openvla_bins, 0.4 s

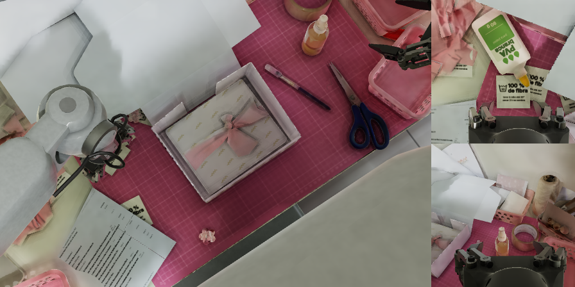R 275 -194 928, -67 -29 69, 54 -83 17, 89. L -188 28 1070, 0 21 98, 58 -80 17, 71. Camera 1068, 0 -21 -98

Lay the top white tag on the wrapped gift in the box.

128 128 128 128 128 128 255 128 128 129 128 128 128 155
